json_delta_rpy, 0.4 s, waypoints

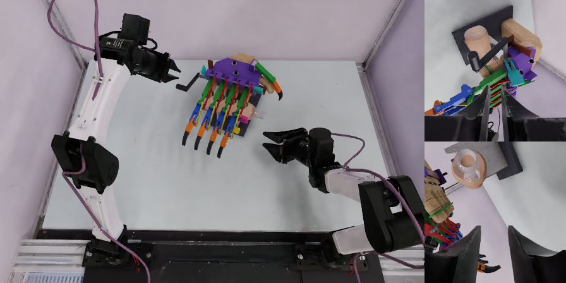R 335 -138 110, 74 53 -43, -48 -3 -87, 33. L 455 149 281, 55 -26 -79, 71 -35 61, 11. Camera -174 18 958, 51 2 -86, 2 -100 -1

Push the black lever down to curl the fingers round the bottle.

{"right": {"position": {"x": -0.4, "y": 0.1, "z": 0.7}, "rotation": {"roll": 0.7, "pitch": 0.0, "yaw": -0.1}}, "left": {"position": {"x": -13.4, "y": 4.1, "z": -26.9}, "rotation": {"roll": 3.9, "pitch": 9.0, "yaw": 4.5}}}
